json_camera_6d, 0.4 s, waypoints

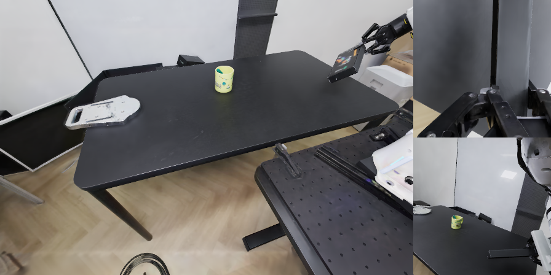R 697 -398 778, -62 37 69, -68 -70 -22, 32. Camera 457, -2 -68 -73
{"arm": {"position": [0.697, -0.398, 0.778], "rotation": [-0.403, 0.606, -0.686, -0.675, -0.703, -0.224], "gripper": 0.032}}

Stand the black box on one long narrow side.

{"arm": {"position": [0.618, -0.374, 0.777], "rotation": [-0.303, 0.489, -0.818, -0.913, -0.395, 0.102], "gripper": 0.000}}
